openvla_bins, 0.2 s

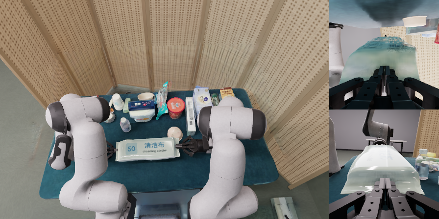R 81 212 1078, -100 3 2, -2 -87 49, 1. L -268 233 1065, 100 -4 5, -6 -87 48, 1. Camera 1136, 0 -54 -84

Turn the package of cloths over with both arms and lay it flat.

128 138 143 128 136 123 0 128 137 143 127 108 140 1
